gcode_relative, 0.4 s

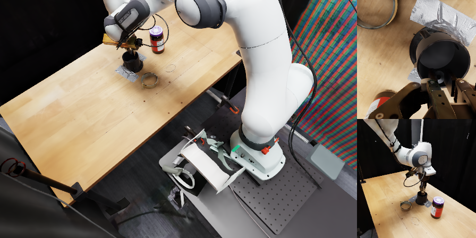R 666 104 89, 5 -6 -100, 77 64 0, 18. Camera -88 427 913, 36 -29 -89, -64 -77 -1

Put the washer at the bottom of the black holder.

G91 G1 X0.5 Y-1.2 Z-13.1 A0.0 B0.0 C0.0 S0.0
